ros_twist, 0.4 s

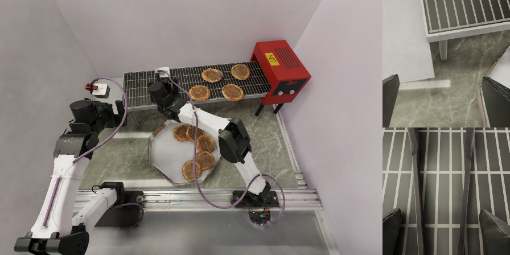R 466 118 224, 95 14 -29, 14 -99 0, 77. L 285 295 287, 90 -3 -44, -4 -100 0, 81. Camera -121 -3 856, 51 -1 -86, -1 -100 1

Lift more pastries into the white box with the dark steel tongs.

right_twist: {linear: {x: 0.011, y: 0.011, z: 0.030}, angular: {x: 0.05, y: -0.05, z: -0.04}}
right_gripper: {position: 0.077}
left_twist: {linear: {x: 0.000, y: 0.000, z: 0.000}, angular: {x: 0.00, y: 0.00, z: 0.00}}
left_gripper: {position: 0.081}
